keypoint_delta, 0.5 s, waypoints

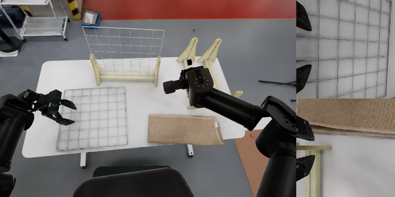R 283 751 374, 26 97 4, -12 -1 99, 32. L -335 852 306, 56 83 2, 12 -5 -99, 71. Camera 866, 7 89 45, 100 -7 0

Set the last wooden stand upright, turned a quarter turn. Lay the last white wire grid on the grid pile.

R468495506514497529495495515 L514457503498510516496491525
